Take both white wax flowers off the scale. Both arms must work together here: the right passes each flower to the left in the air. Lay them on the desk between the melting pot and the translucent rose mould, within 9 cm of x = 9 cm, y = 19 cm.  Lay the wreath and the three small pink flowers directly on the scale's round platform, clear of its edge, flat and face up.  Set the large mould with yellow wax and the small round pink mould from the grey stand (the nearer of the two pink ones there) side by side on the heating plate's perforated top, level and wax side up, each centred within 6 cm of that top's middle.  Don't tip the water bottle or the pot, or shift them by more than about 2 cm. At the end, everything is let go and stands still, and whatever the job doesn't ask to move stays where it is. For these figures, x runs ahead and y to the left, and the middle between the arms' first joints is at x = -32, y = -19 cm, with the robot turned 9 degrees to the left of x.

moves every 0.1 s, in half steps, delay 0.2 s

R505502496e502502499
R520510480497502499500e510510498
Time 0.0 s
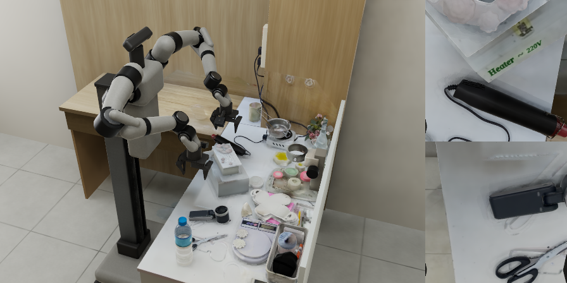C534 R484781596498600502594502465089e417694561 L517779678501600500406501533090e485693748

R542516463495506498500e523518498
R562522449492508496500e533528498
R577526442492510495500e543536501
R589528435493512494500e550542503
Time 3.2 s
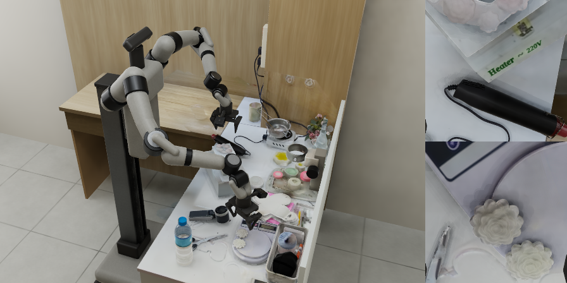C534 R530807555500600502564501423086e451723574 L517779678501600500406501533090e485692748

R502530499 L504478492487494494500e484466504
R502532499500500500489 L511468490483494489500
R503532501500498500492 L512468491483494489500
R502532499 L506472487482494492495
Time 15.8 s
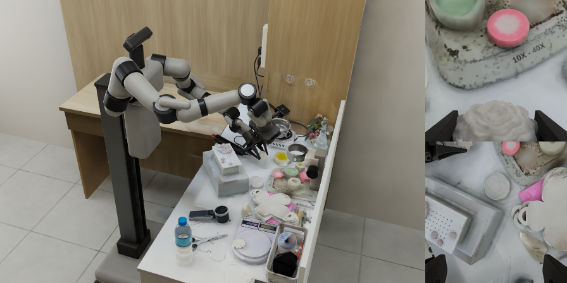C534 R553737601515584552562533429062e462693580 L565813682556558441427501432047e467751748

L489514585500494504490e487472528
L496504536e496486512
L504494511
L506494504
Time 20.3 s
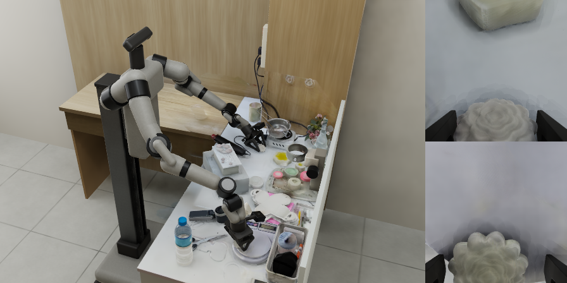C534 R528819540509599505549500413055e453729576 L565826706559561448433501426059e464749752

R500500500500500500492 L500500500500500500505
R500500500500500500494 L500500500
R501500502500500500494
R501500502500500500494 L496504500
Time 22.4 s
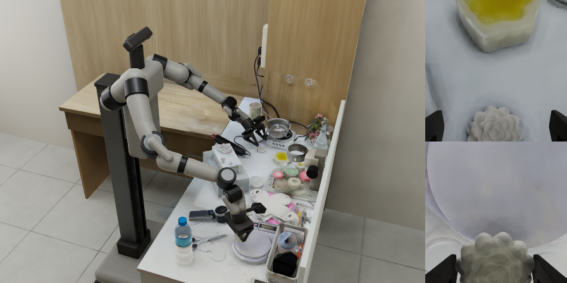C534 R527809540509599505549500413048e450724572 L565815706559561447433500426067e464743757

hold
R530470529509500497500e513488506
R600392610529500487500e541462519
R668290713551494477500e573430537
R640330672537488478500e557446532
R619302695537482480500e558434541
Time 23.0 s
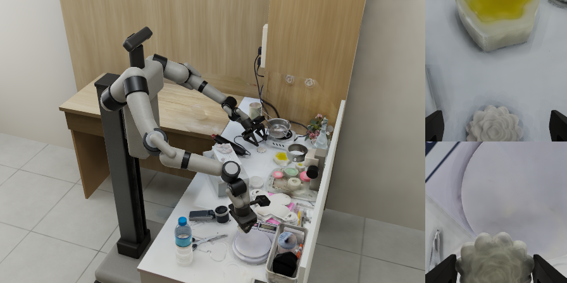C534 R540792559513596524547515413048e454719574 L565816706559561447433500426067e464743757

R568304709547482494500e553430545
R549356663534482494500e538450535
R538388614517484489500e525464527
R505468537508498499500e507490508
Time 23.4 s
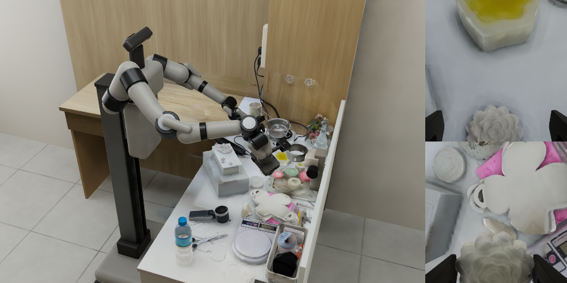C534 R559753598518585550562530427048e463708580 L565816706559561447433500426067e464743757

R498496511
hold
hold
R503504501
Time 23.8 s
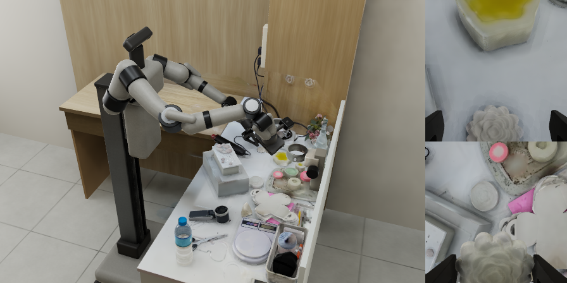C534 R559750601518583553562533429048e466704583 L565816706559561447433500426067e464743756

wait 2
L498498477e502506495
L499488417499506498500e511522479
L499464330498516494500e526540454
L502408246494524483500e546552428
L506336197493528469500e565550404
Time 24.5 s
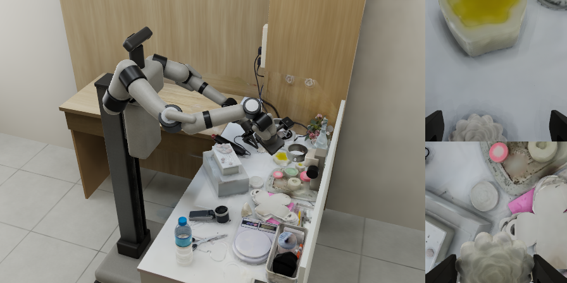C534 R559750601518583553562533429048e466704583 L563816692556563446430501428067e467746752

L511368304493518475500e548528433
L497330307492520467500e555516424
L470298296499520458500e567506405
L458322315488522468500e549508420
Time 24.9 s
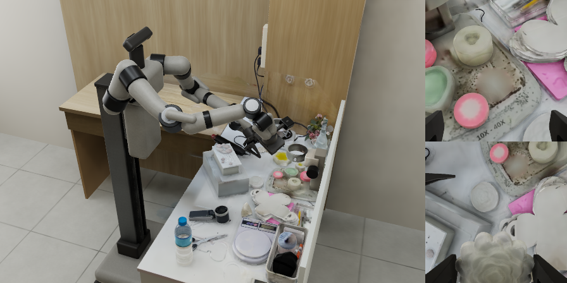C534 R559750602518583553562533429048e466704583 L564791650559554439423515439067e476753737

L465300357486514461500e551494424
L461344399499506462500e547484430
L433352388492514471500e537490433
L478406451491506482500e521492465
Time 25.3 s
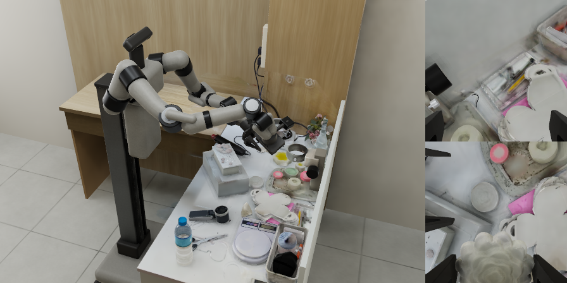C534 R559750602518583553562533429048e466704583 L553757616560537429420531448067e485753725

L502484495
L501512502
L500506500
L500506500
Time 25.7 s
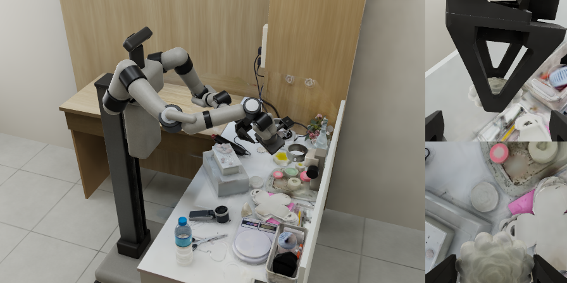C534 R559750602518583553562533429048e466704583 L550742609561527426422535449067e488752718

L499506498
L500504500
hold
hold
hold
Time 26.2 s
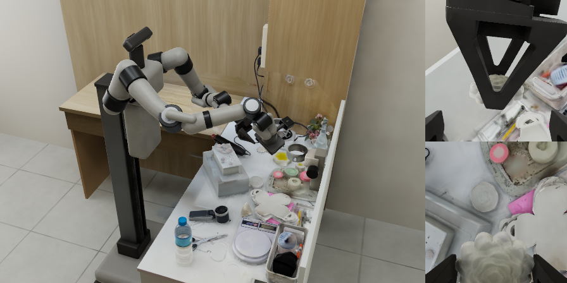C534 R559750602518583553562533429048e466704583 L550743609561527426422536449067e488752718

R493496505 L505506492
R485492512 L514510486
R480490514 L517514481
R478496510 L510502475e496514472
R477498506 L510502475e493518469
R476498511 L511506477
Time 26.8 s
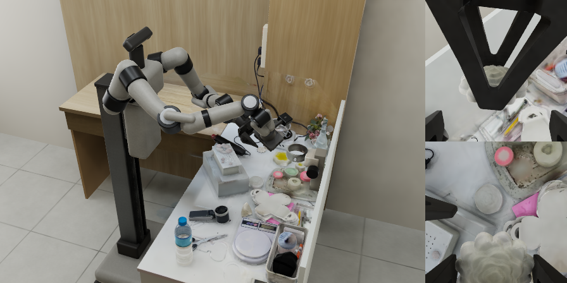C534 R557747605518583553563532429048e464705581 L554747608562529427422537449067e488752716

R483498506 L513508489499500503493
R487502500 L508498493498500501493
R490506497 L502490493497500499466
R492506496 L502494495497500499471e491512488
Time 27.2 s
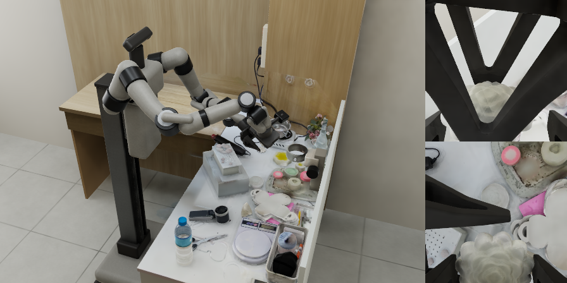C534 R555746607518583553563532429048e463705579 L555749605561530427422536449060e488754712

R495504498e497490499 L500494494497502499483e492512490
R494504500e497490499 L499492496498502501485
R493500505501500504516 L499490498498500501485
R496498501501500502516 L501484497497500499485
